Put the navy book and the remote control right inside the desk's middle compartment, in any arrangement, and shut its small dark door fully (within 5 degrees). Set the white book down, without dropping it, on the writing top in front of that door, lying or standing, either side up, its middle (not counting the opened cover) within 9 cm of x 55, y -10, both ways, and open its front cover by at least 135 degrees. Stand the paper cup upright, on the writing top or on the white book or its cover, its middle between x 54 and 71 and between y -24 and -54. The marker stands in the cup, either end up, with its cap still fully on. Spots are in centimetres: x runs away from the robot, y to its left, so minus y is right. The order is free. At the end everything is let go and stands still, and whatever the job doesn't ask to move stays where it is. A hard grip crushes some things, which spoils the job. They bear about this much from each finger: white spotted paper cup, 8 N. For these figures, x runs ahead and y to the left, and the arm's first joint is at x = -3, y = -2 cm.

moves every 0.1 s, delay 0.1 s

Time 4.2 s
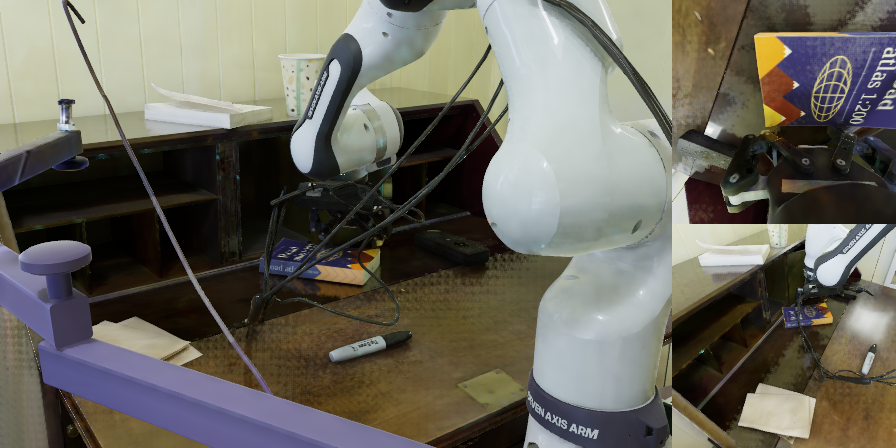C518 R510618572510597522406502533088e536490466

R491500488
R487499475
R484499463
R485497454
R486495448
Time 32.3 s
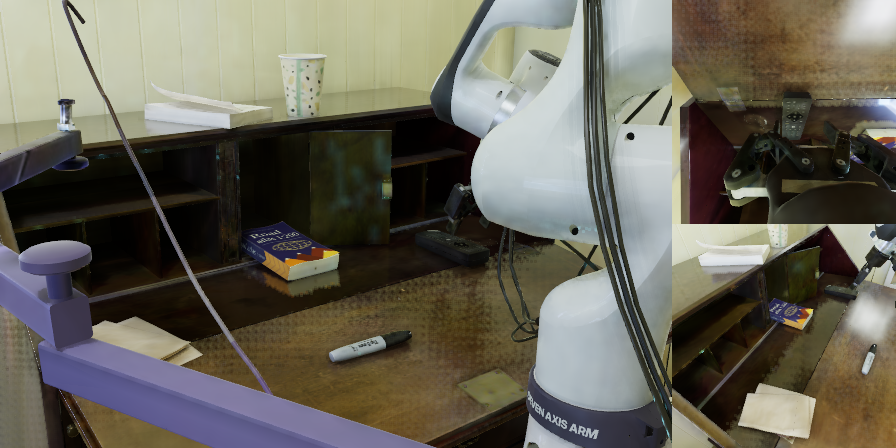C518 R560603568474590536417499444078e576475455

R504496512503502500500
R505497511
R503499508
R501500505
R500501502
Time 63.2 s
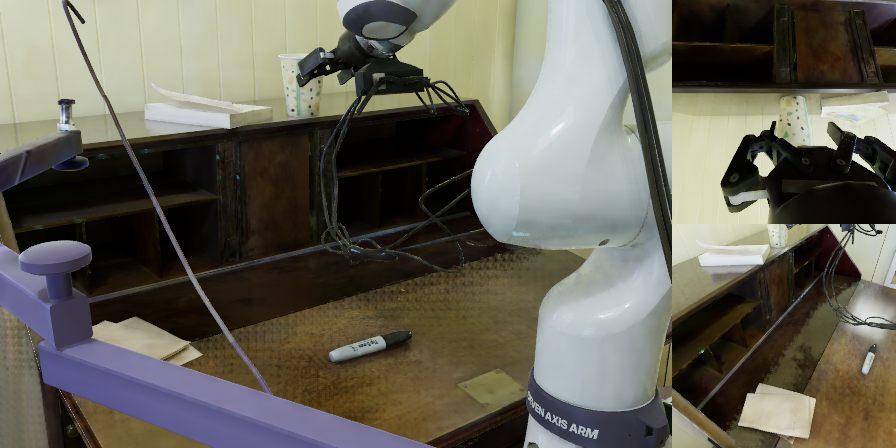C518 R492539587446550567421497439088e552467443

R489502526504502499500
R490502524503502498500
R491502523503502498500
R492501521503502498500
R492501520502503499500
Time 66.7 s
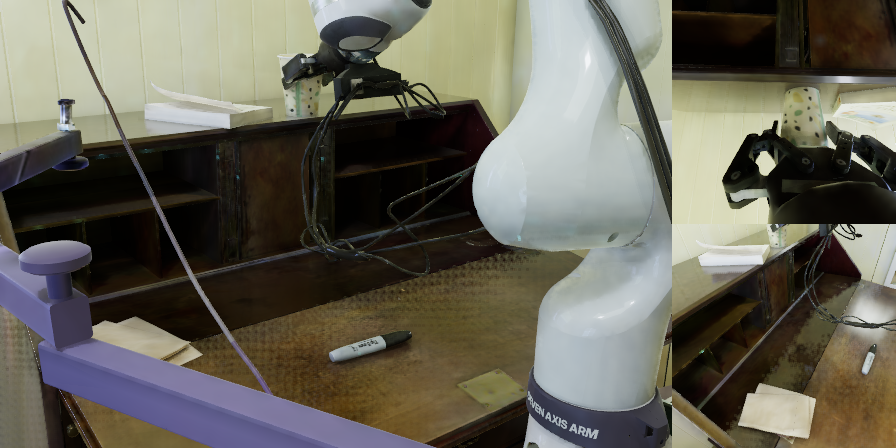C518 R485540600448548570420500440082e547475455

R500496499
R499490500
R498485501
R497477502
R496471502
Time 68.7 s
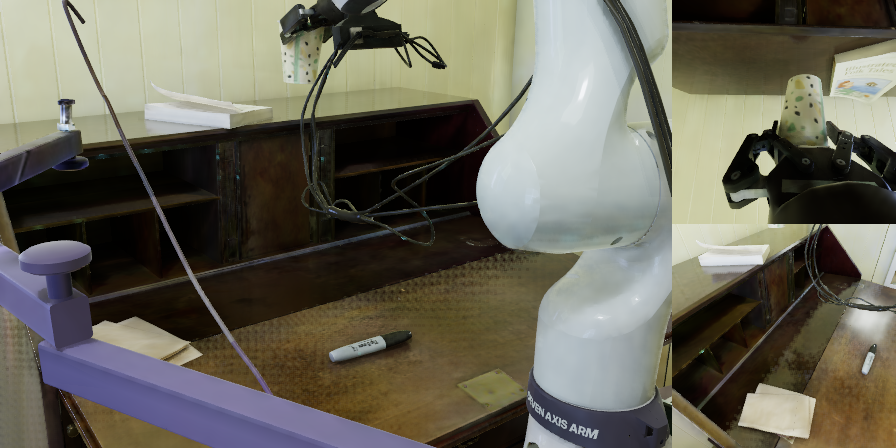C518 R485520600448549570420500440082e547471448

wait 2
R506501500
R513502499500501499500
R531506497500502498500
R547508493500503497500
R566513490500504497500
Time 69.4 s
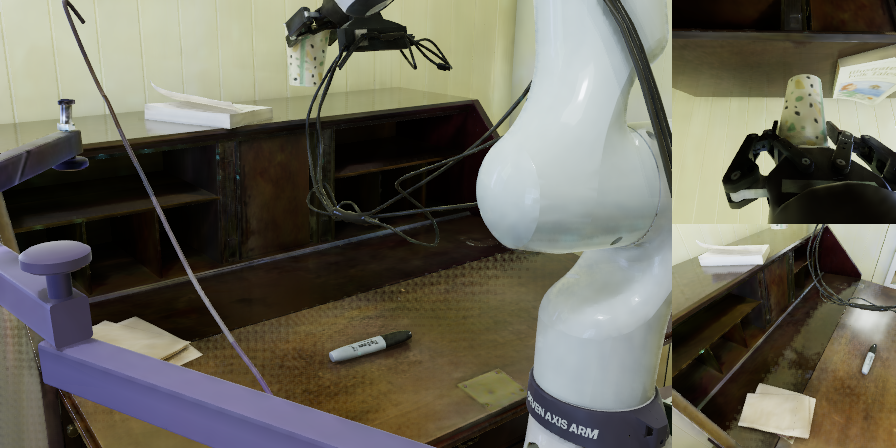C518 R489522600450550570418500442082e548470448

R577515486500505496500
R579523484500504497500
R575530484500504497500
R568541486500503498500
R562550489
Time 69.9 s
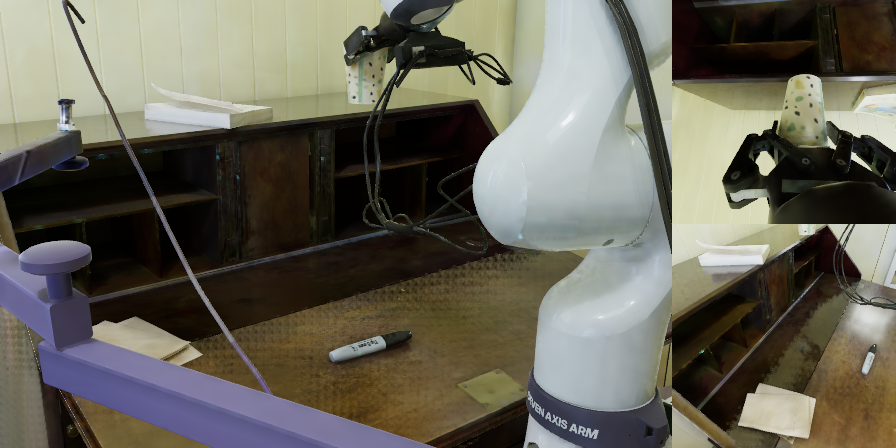C518 R517531599458553573414502449082e554468445

R557557493502501499500
R555561497502501500500
R551566501503502500500
R549570503503501500500
R545574504504501501500
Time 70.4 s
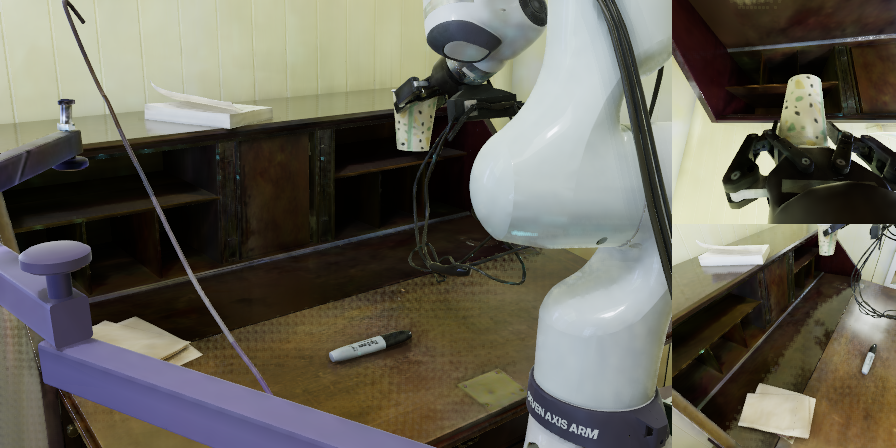C518 R540554595460553574412500452082e559469448

R543577504504501501500
R541579505504501501500
R540580505504501501500
R527565505504501500500
R515550507503501499500
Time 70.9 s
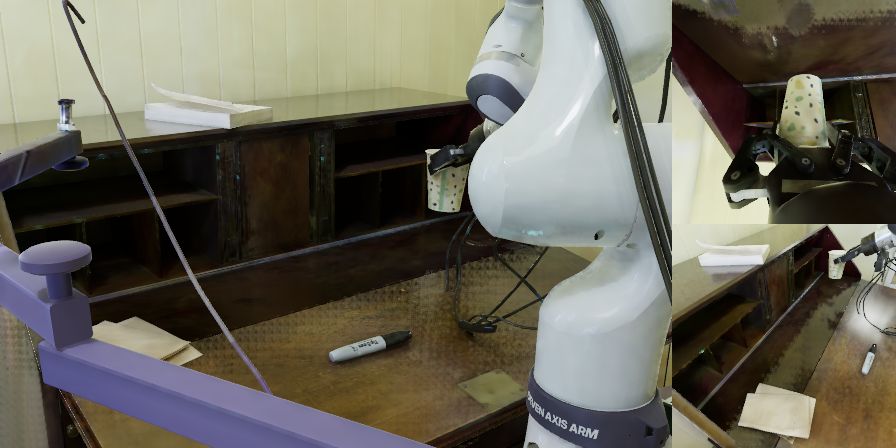C518 R556583594458551576412498453082e564477459

R505534510503501499500
R500523512503501499500
R500517512504501498500
R501516511504501498500
R503516508503501498500
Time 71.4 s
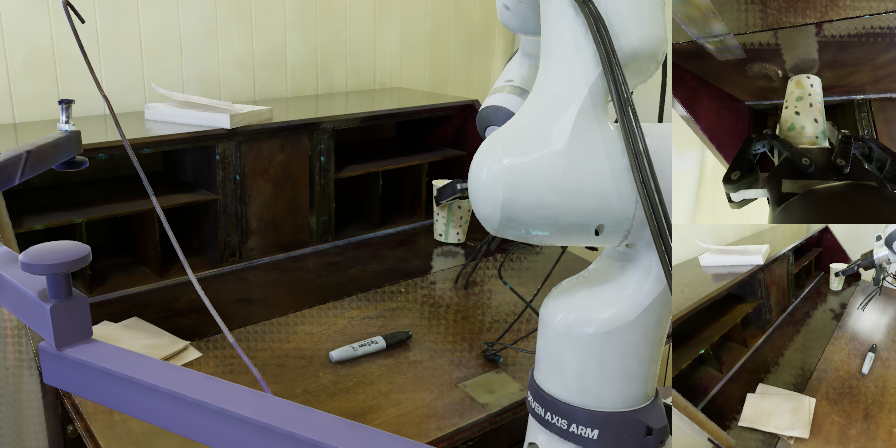C518 R558596594458550576412497453082e566483466

R505516505503501498500
R505512505503501498505
R506508506503501498505
R505505506503501499500
R504502507502502499500
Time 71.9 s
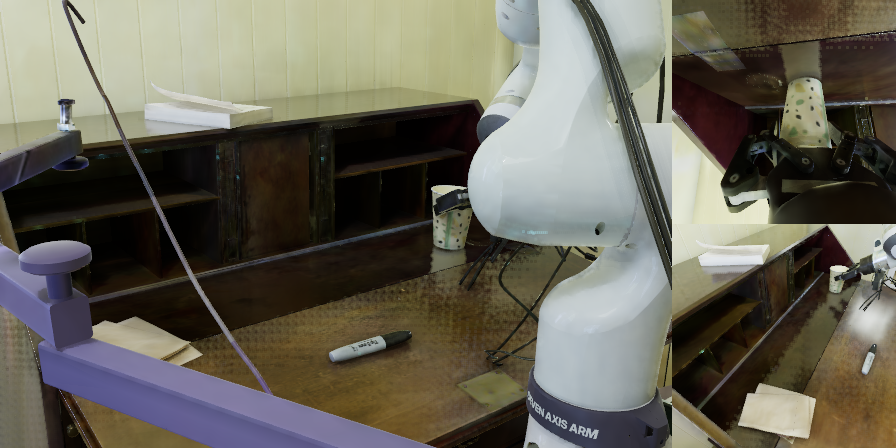C518 R558600593458550576412498452088e566485468

R504502507502502499500
R504502507502502499500
R504503506
R503503505
R501503503
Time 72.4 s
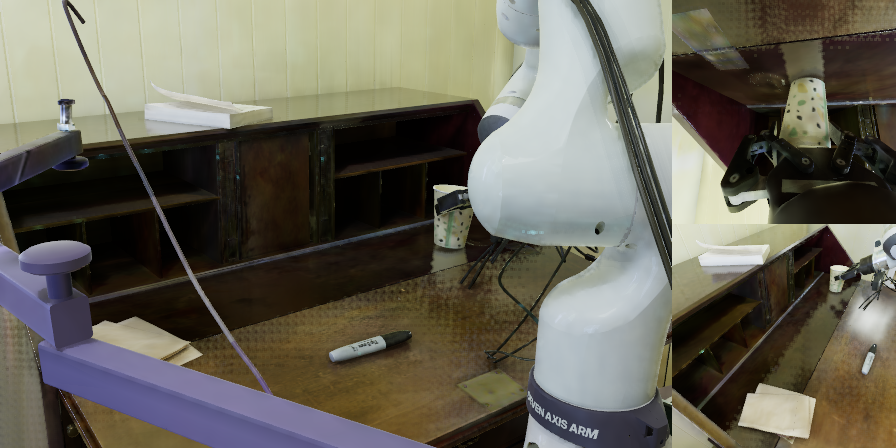C518 R559600594459549577412499453088e566486468

R499501502
R499500500
hold
hold
hold
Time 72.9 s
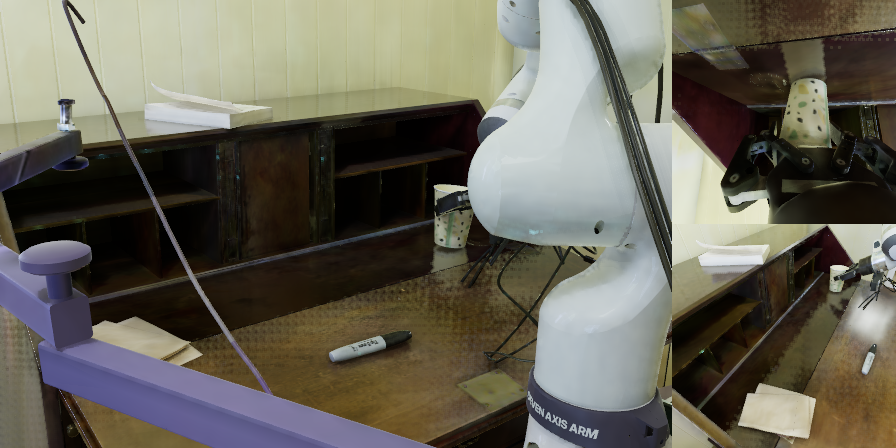C518 R559601595459548577412499453088e567486469

hold
R508497486
R514495473
R518493463
R519490456
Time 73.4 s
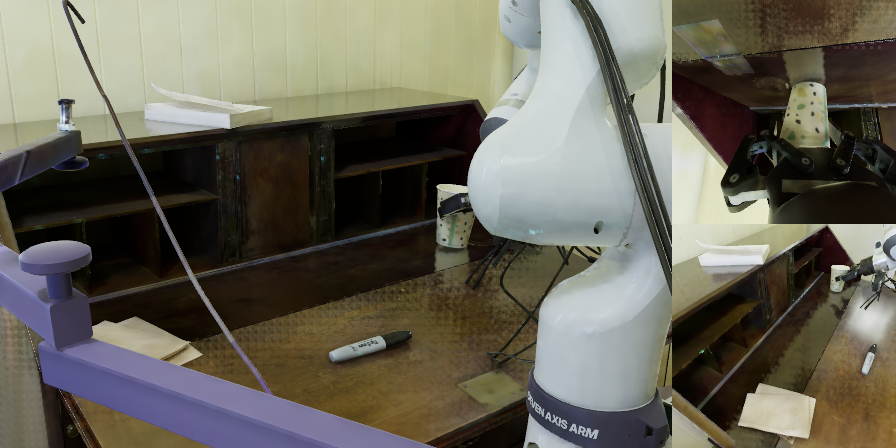C518 R561602593460549577411500454088e567486468

R513487460
R506485466502498502500
R500487475502498502500
R496489482502498502500
R495490487502498502500
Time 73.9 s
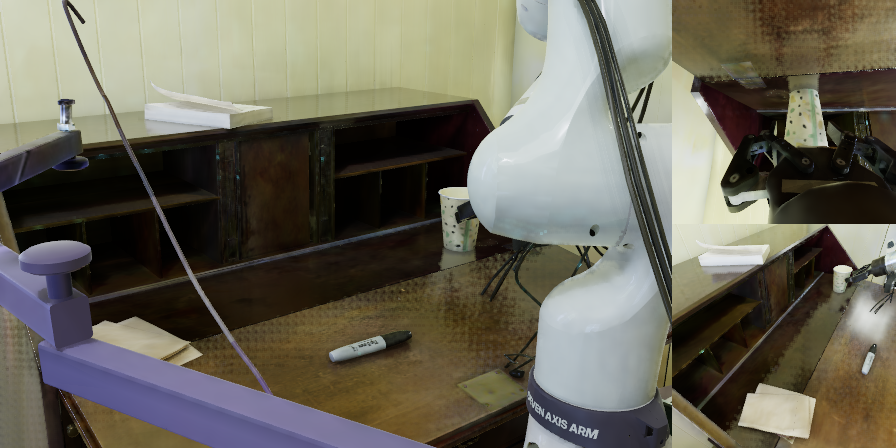C518 R567601585462551577411501455088e569481463

R495491489502498502500
R495492490502498502500
R495492491502498502500
R497492492
R498494494
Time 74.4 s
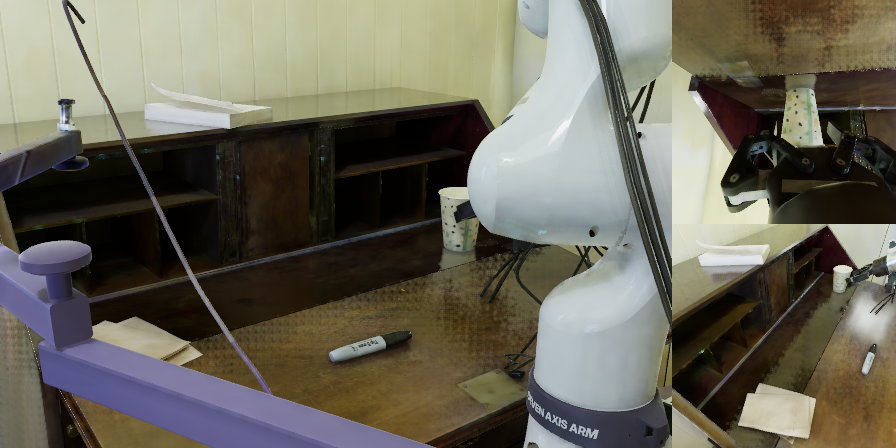C518 R566600583460549577411501454088e569480462

R499496496
R498499498
hold
R499502502
R500502502
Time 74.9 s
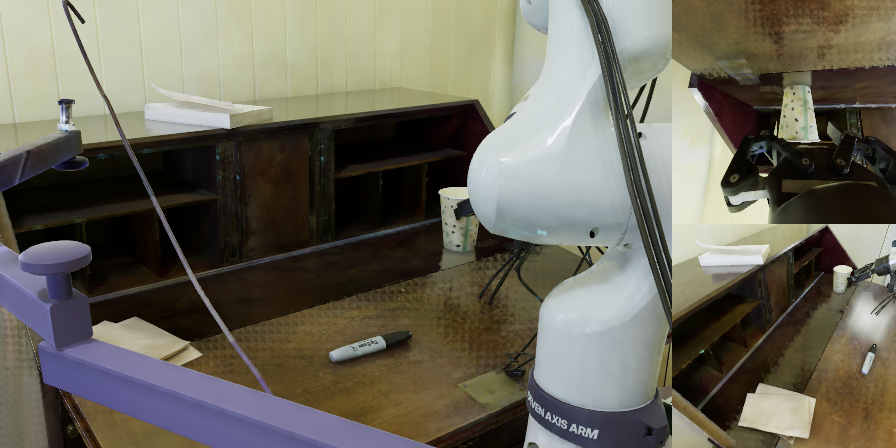C518 R566598581459548578412500453088e569478460

R501502502
R502502502
R502502502
R501502502
R501502502
R500502502
R503492496
R507481490
R506478472491503505465
R503476454483505510465
R497482436474508515469
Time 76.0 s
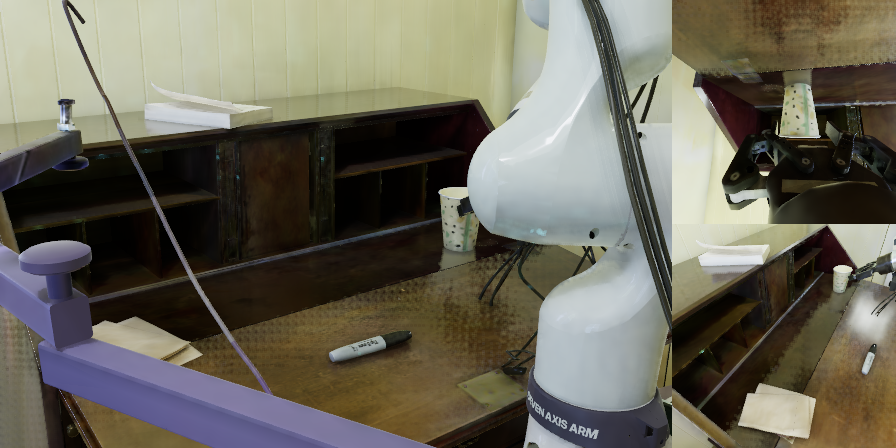C518 R567596579459550577411497455079e569476458

R493487427468510517479
R489493422465512519489
R487496421464513519500
R485499422463514518500
R483501424462514516500
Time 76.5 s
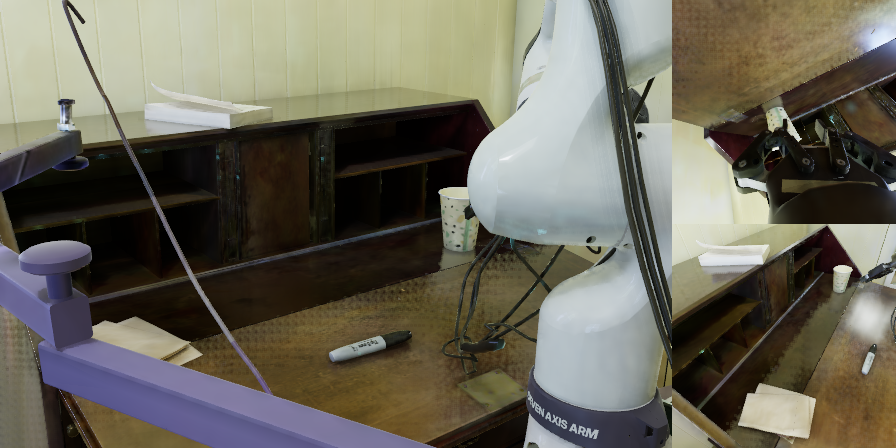C518 R564595556453566559412461473053e567468445

R480502426462514515500
R476503428462514515500
R472504430462515513500
R470506432461516512500
R467507435461518509500
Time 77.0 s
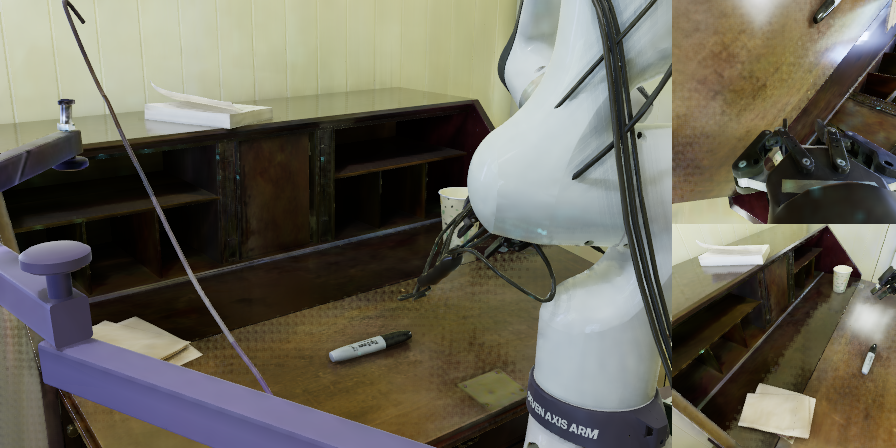C518 R556599532446578532421440512053e566463435

R465508438462519506500
R462509442462520502500
R460509444462521499500
R459509448463521496500
R459509450465522494500
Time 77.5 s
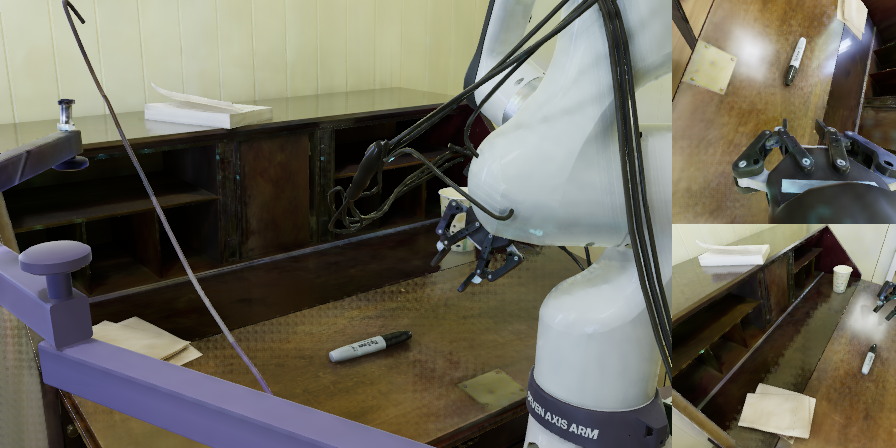C518 R542605511444583506433451557053e564462431

R465507457469520493500
R470505463473518493500
R481502473480513494500
R488500481485510495500
R495498488491506496500
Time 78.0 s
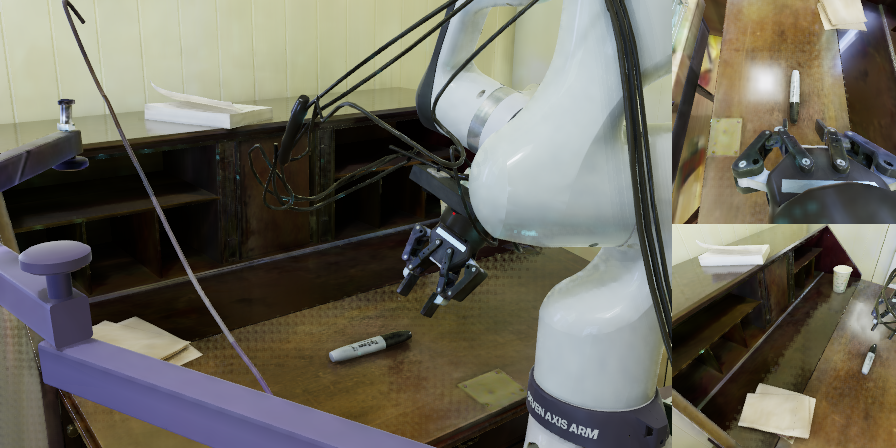C518 R529609497448585488446479582053e561462431

R498497493494504497500
R500497495496502498500
R500496496497501498500
R500496497498501498500
R500496497
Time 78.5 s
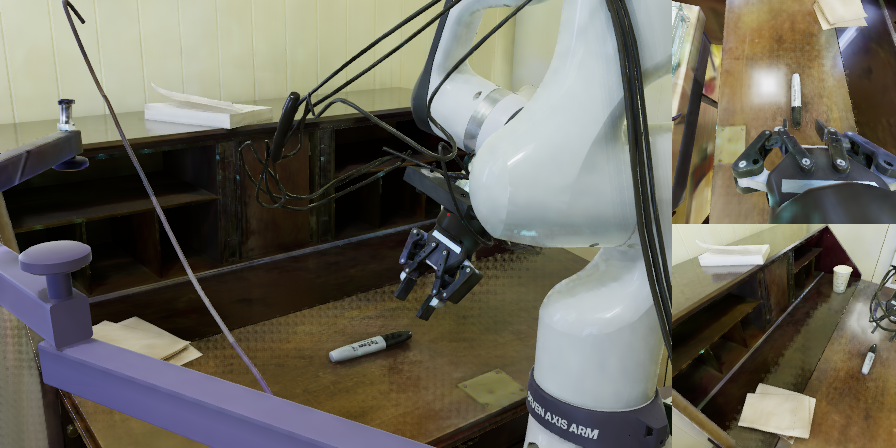C518 R528610495449585486449483585053e560462431

R500496498
R500496498
R500496499
R501497499
R501498499
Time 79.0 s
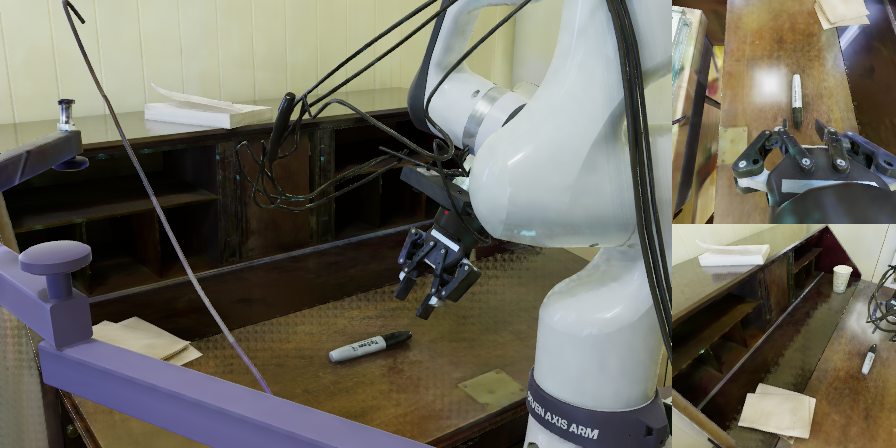C518 R528609495450585485450486585053e560461430

hold
hold
hold
hold
hold
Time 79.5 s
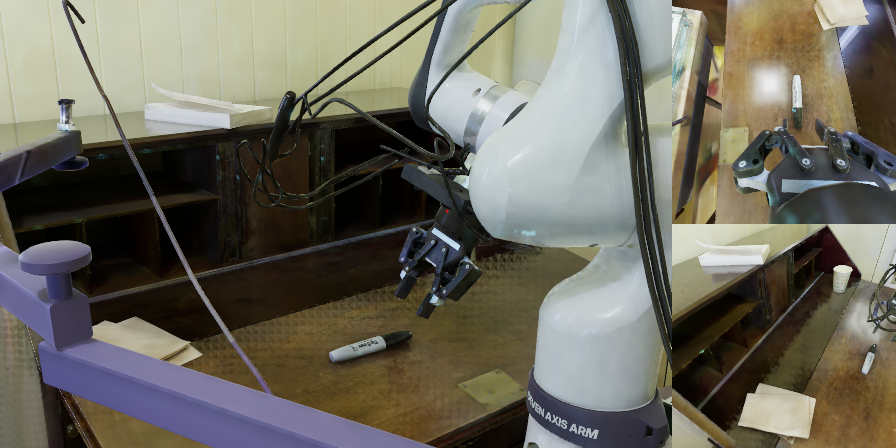C518 R528608494450585485450485585053e560461429

hold
R496510500
R494518500
R492522501500499500500
R492526503
R493527506
R493526508
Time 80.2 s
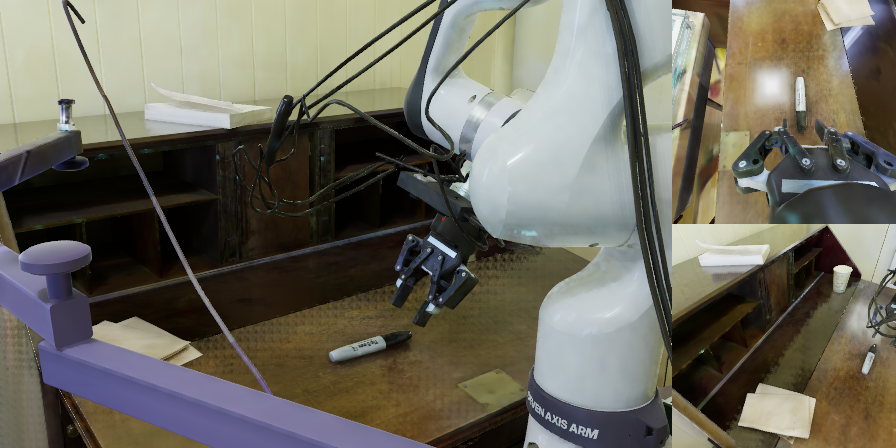C518 R526612492450585483449487585053e560462432

R494524510
R494520511
R494519511
R494518511
R494518511
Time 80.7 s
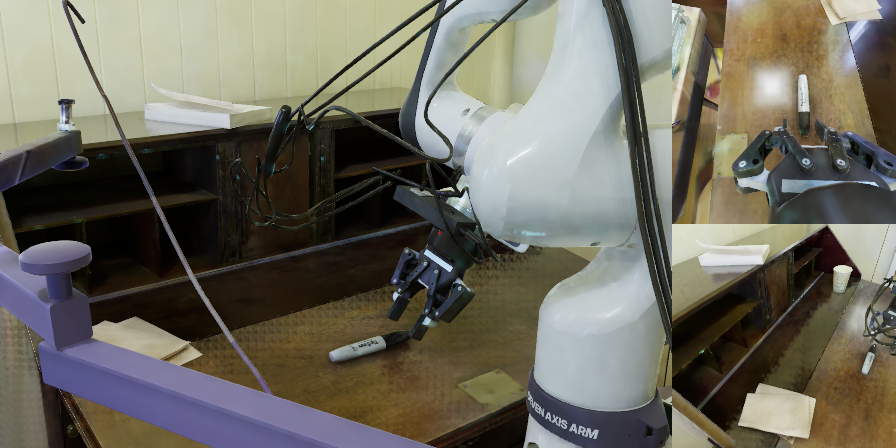C518 R525616492450585482449487585053e559464436

R495517511
R496516511
R497514511
R497513510
R497512510503500500460
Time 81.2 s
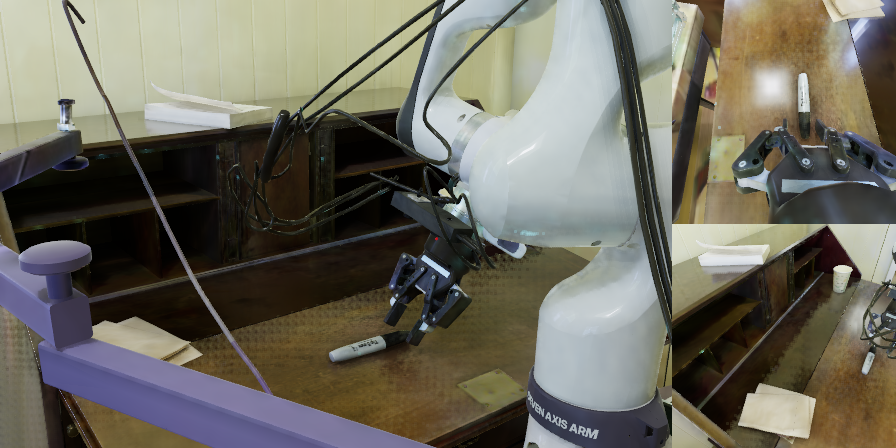C518 R524618492449584482449487585053e559465439

R497511510503500500460
R498511510503500499460
R498510510503500499460
R498510508502500499470
R499507505501500500479
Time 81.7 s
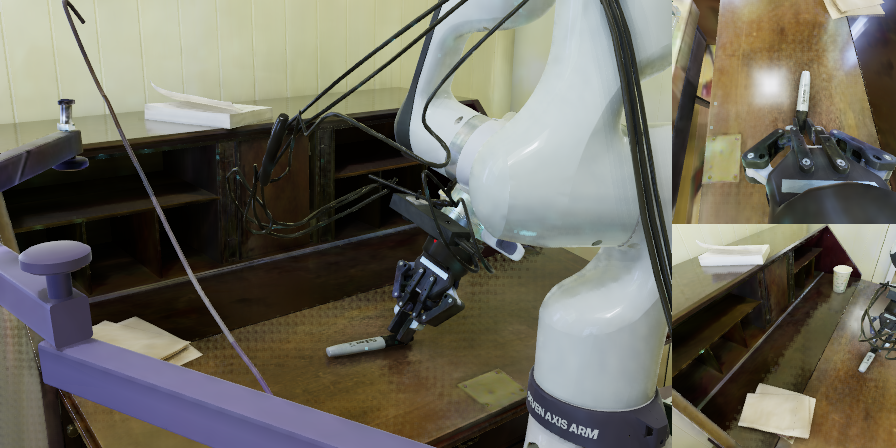C518 R524619493449585484449486585020e559465440

R500507504501500499479
R500507504500500499479
R500507504
R500507504
R500507504
R500507504
R500507504
R500507504
R500507503
R500507503
R500507503
R501507503
R501507503
R501507503
R501507503
R501507503
R501507503
R501507503
R501507503
R501500503
R501492503
R502476509503499498490
R503460515505498497490
R508448530511494493490
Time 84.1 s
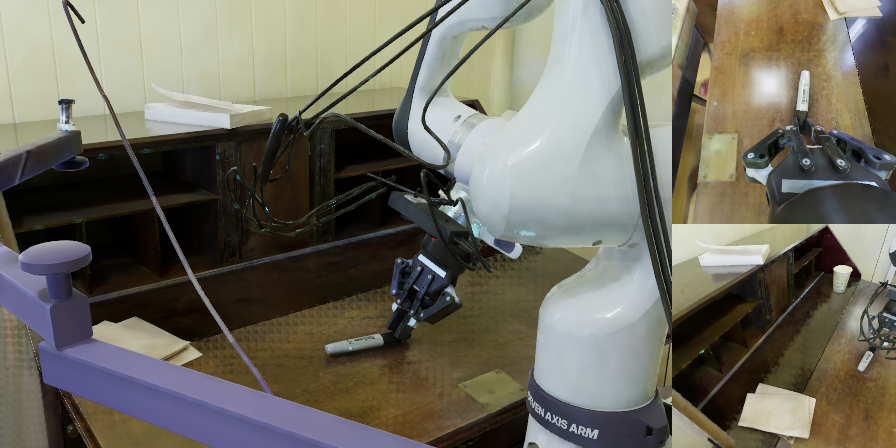C518 R523618495450585485448484584020e558465439

R511441540516492491490
R512440548520490489490
R514442552522489487490
R516446553523489487490
R517449554523488487490
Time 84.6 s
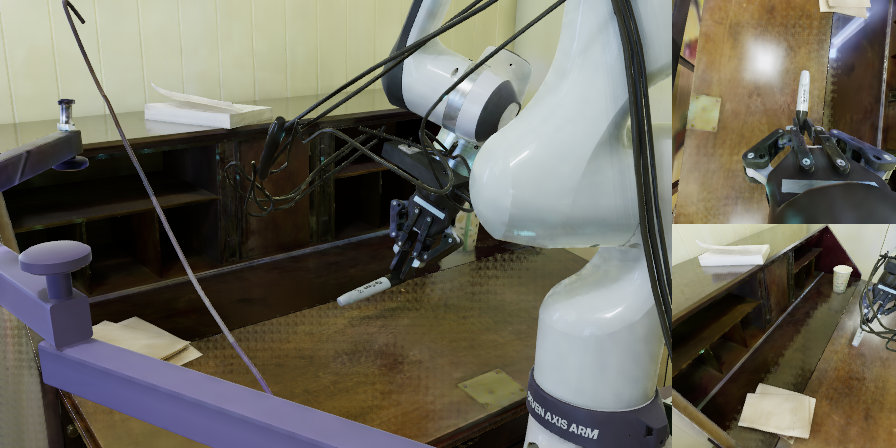C518 R526600514461592500435472571020e559461427

R519452555522488487490
R520454556522487487490
R522456557521486487490
R525458558521485487490
R530460560520484487490
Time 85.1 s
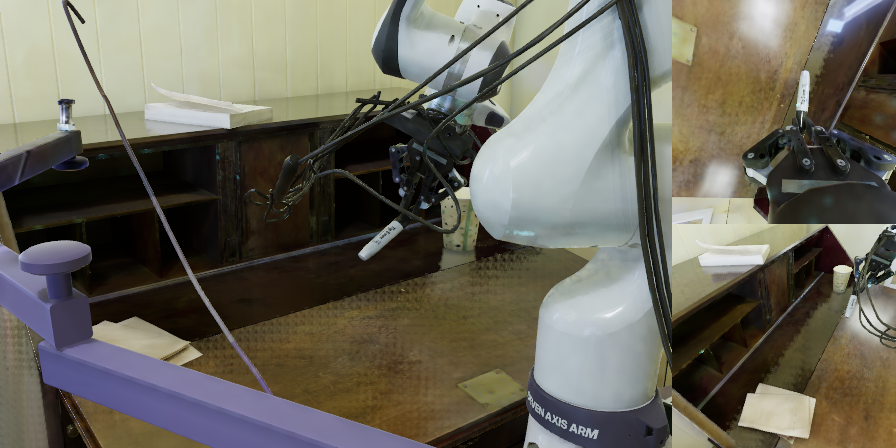C518 R531584534473594521422466552020e559460423

R533462563519484487490
R536466565518484487490
R538469568517484486490
R539472570517483486490
R539472571517483486490
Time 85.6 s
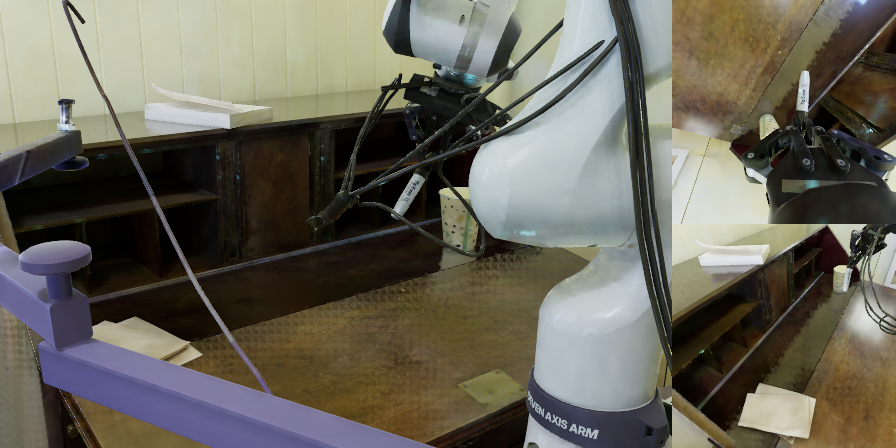C518 R542568559482589542408469525020e560461427

R539472572517483486490
R538472572517483486490
R538472572517484486490
R537473572517484487490
R535490559517486485490
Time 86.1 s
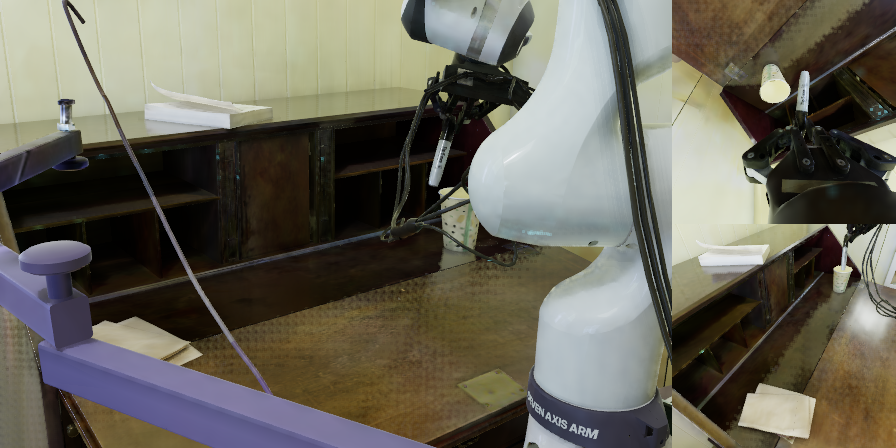C518 R555557583486580558401483500020e562465438

R533507547518489484490
R522513529512493488490
R512512516507496492490
R506503509503498496490
R504494506502498498490
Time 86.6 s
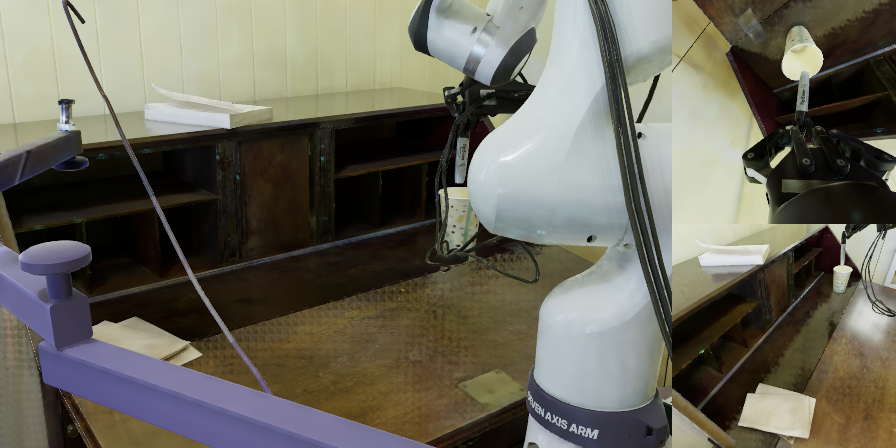C518 R564559596491572569401499488020e564470449

R504492504
R504493503
R503496501
R502498499
hold
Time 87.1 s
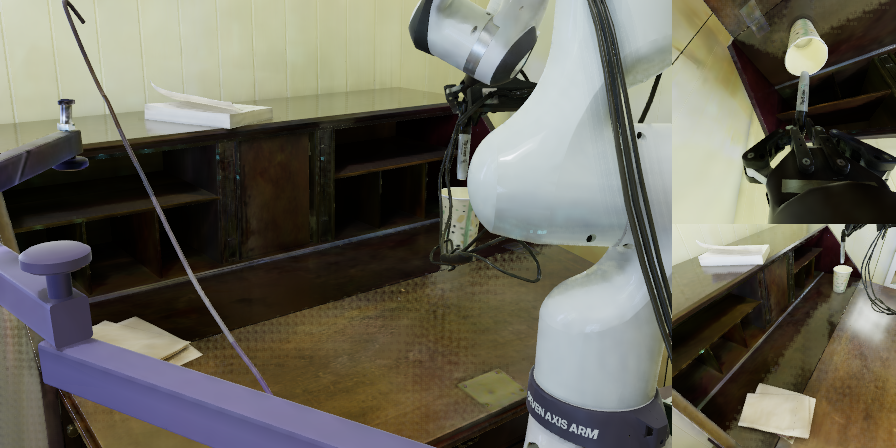C518 R565557597491571570401500487020e564470449

hold
R499501498
R499501498
hold
hold
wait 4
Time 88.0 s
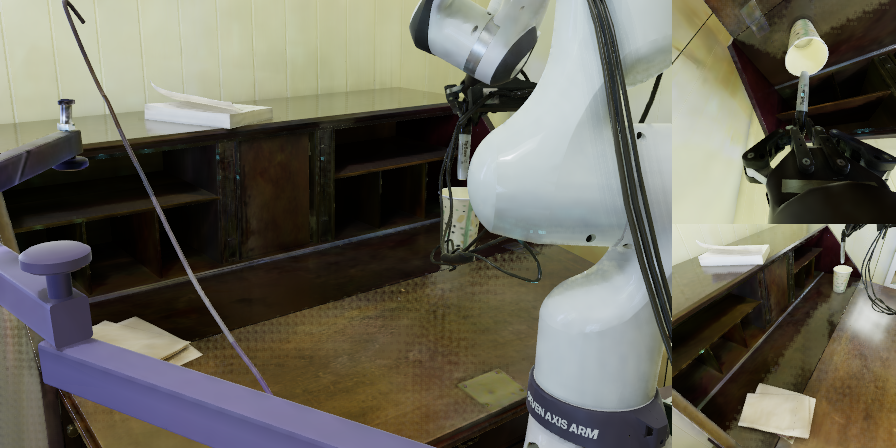C518 R565558597491571570401500486020e564470449

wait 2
R500511497
R500523496
R500537494
R501547495
R503541498
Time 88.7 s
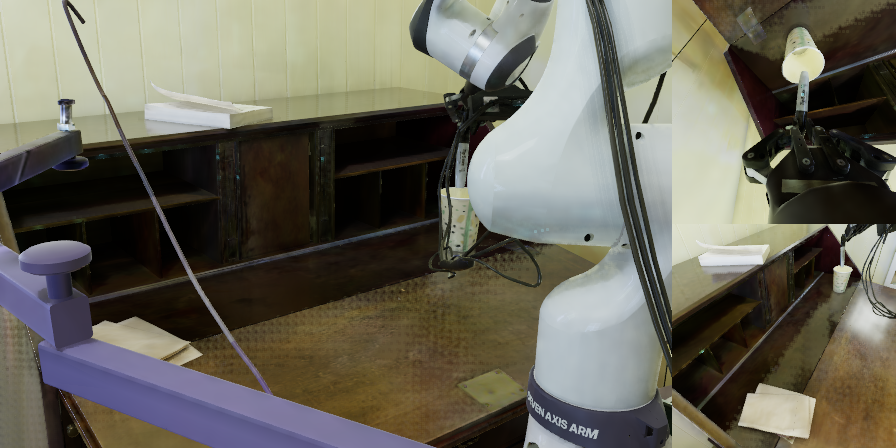C518 R563563595488572569401498485020e565471450

R503540499502502498490
R504536500502502498490
R504533500502502498490
R505524501502502498490
R505521502502503498490
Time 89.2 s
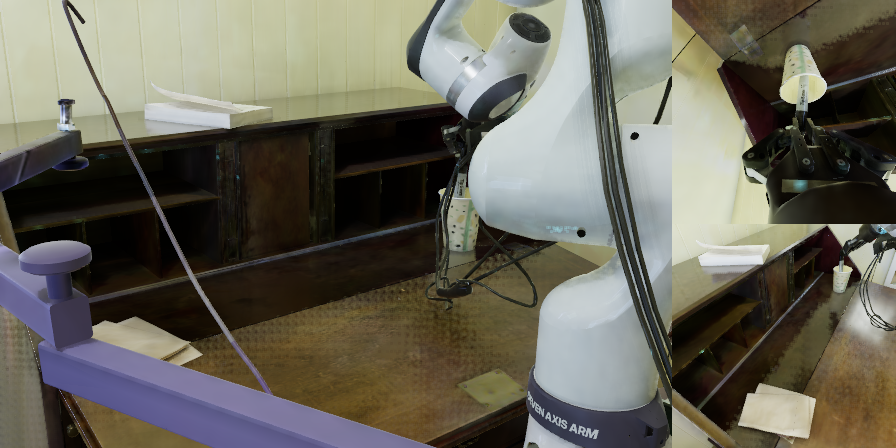C518 R563577593488572568401498484020e570475456

R504518502502503498490
R503516501502503498490
R503515501502502499490
R504514501502502499490e513510510
R506511501502502498490
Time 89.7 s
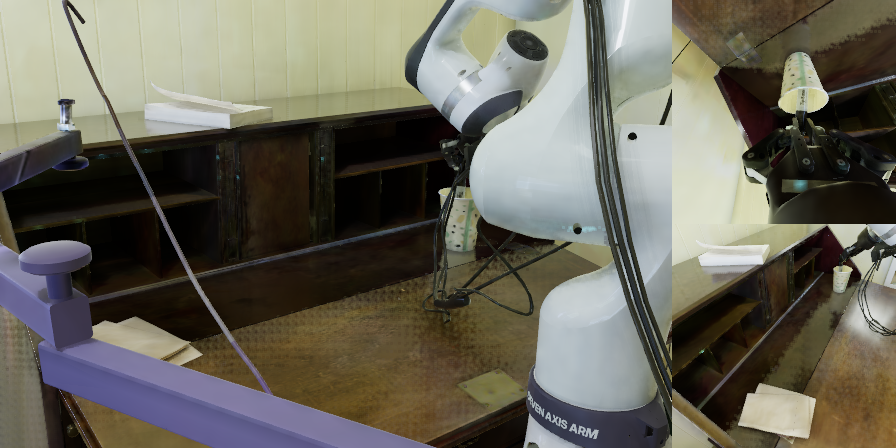C518 R562582593488572569401498484020e573478459

R506511501502503498490
R505511501502503498490
R503512501502502498490
R504510501501502498490
R505508501501502498490
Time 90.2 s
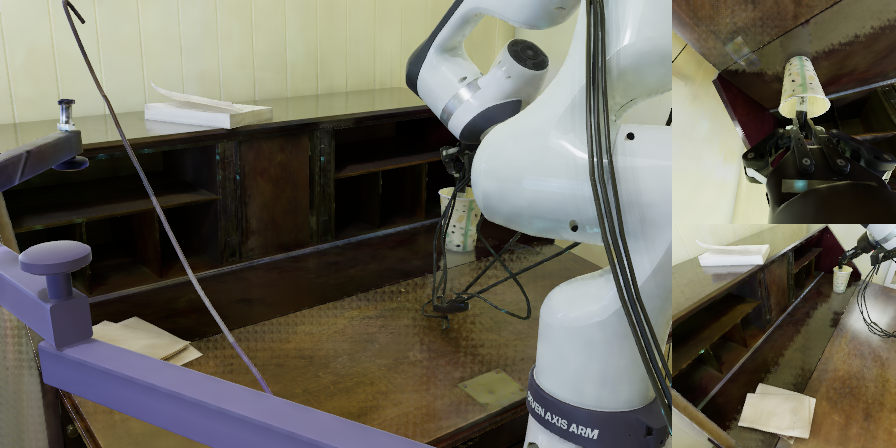C518 R562585592488572569401498485020e576480461

R505505502502502498490
R505503502502502498520
R505502502502502498520
R505503502502502498520
R503503502501502498512
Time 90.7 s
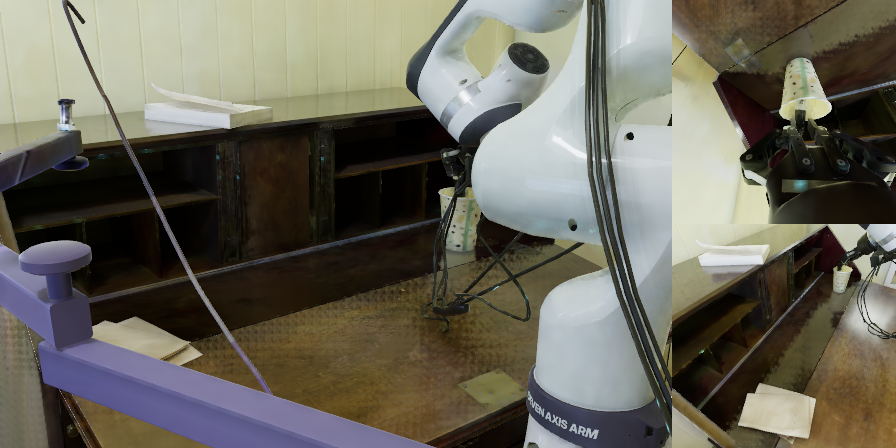C518 R563586592488571569401498485027e577480461

R502503501
R501502501
hold
hold
hold
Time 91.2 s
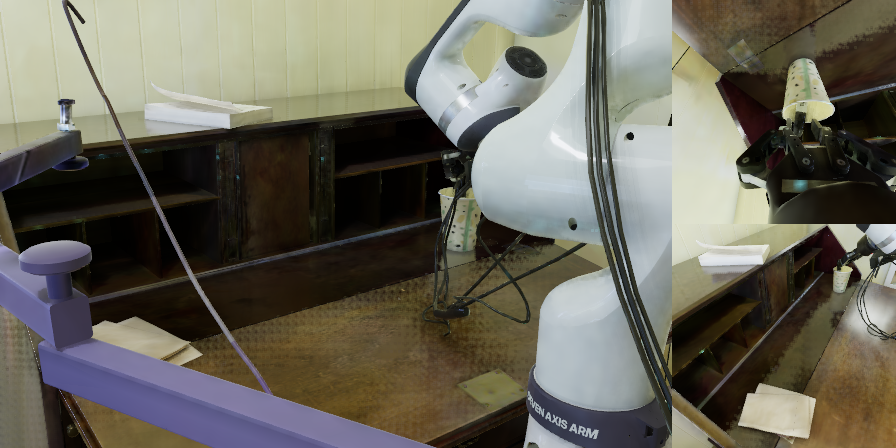C518 R564587592490571570401500486040e578481462

hold
R500498501
R500497501
R500497501
R500497501
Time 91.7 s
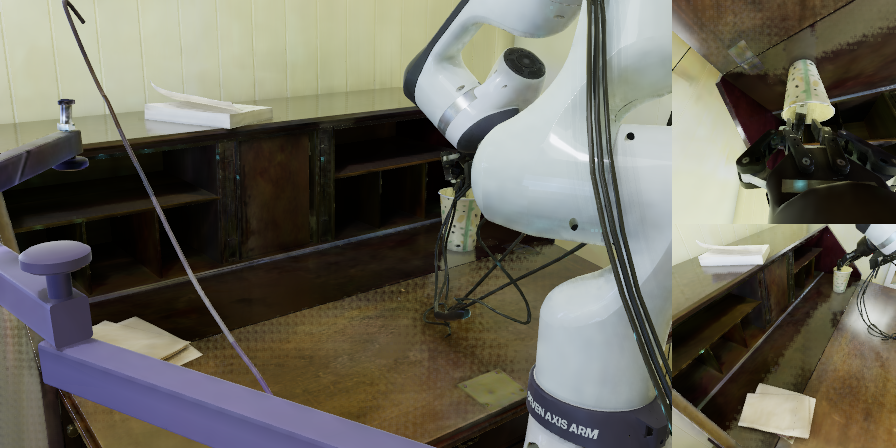C518 R564588592491571570401501486040e577481462

R500497501
R500498500
hold
hold
hold
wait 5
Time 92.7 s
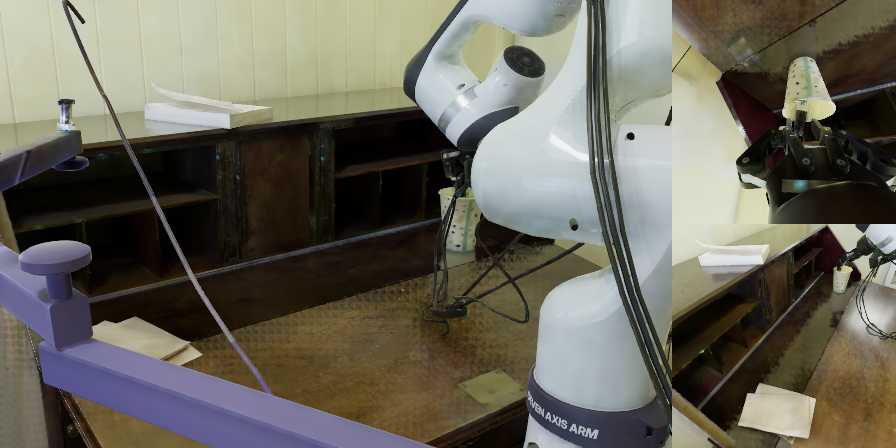C518 R564587593491571570401500487040e577481462

hold
R499496496
R500490494
R499477489
R499465483
R485456483499499502529
R471451484498499504529
R449451491497498507526
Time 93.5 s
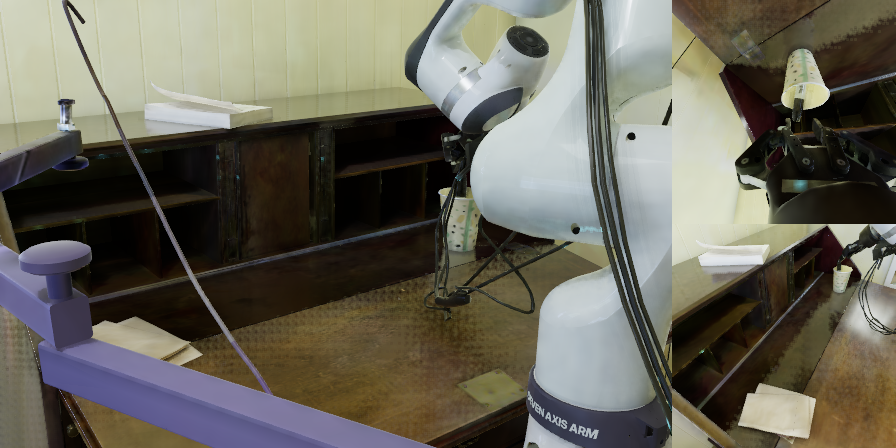C518 R562577592489570570401499486048e572476457

R434454497496498509516
R425458502496498509507
R423463507495497509500
R423466511496497510500
R424467514496497510500
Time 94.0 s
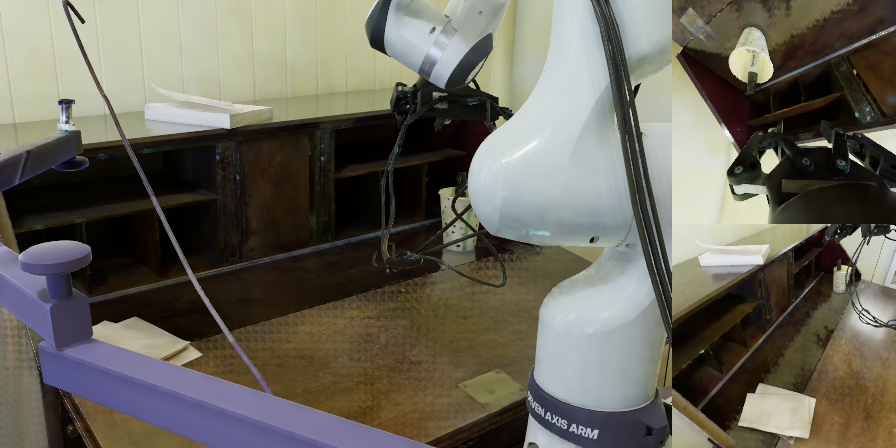C518 R537558592479571567402488483069e559469447

R423468516497497509500
R422469517497496509500
R419470517498496509500
R418472518499496509500
R417475519499496508500
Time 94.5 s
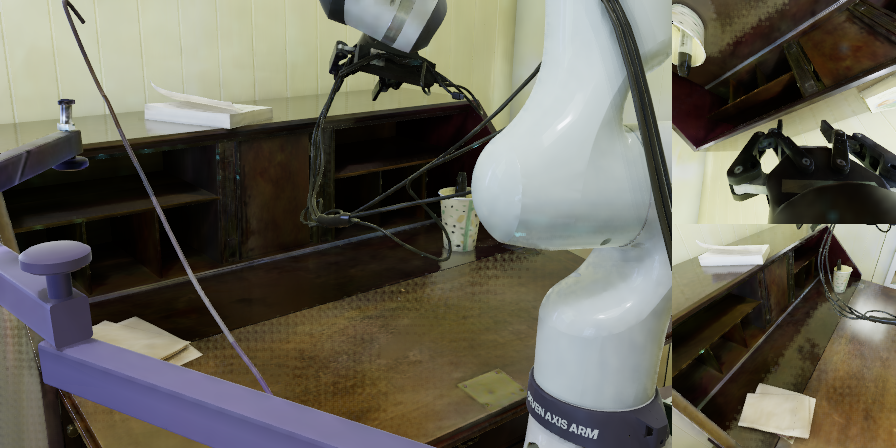C518 R507542594468570564405474480069e553469446

R415478520499495508500
R414479521500495508500
R413479522500495508500
R413485522500497508500
R413491523499498508500
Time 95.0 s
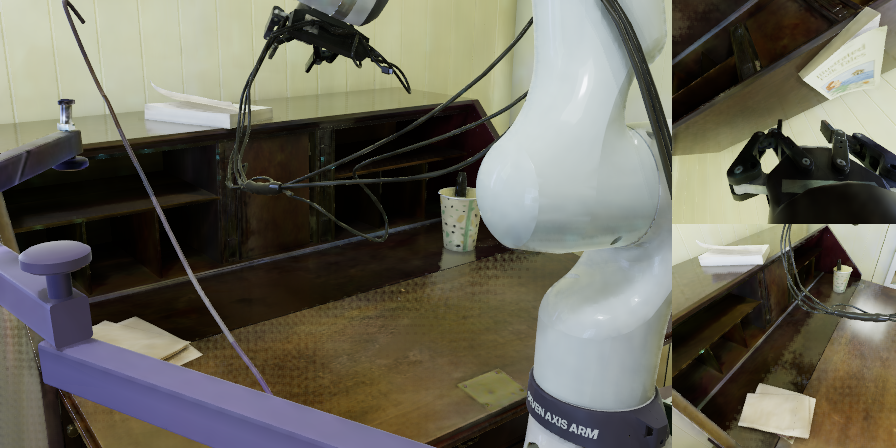C518 R476529595457566562410464475069e546472450

R415510524497501508500
R416526525496503508500
R432533524497504506500
R446534523498503504500
R467525521499502503500
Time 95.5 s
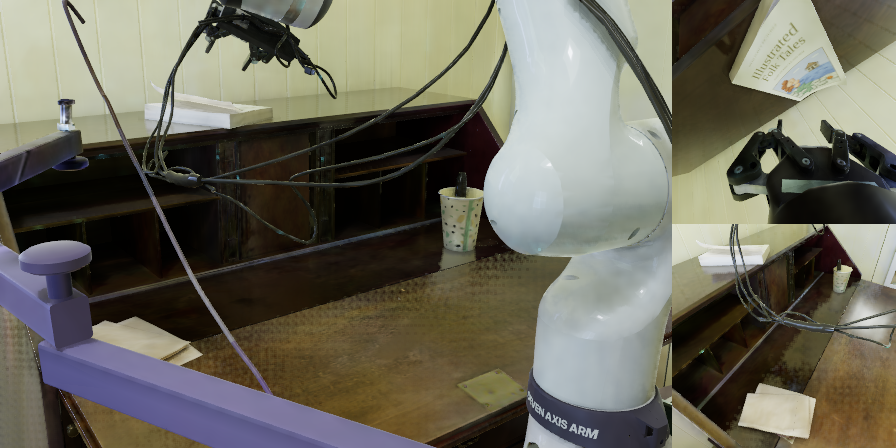C518 R448530597452564560413454479069e535482457

R482515519
R492509516
R495508513
R495510510
R494512508
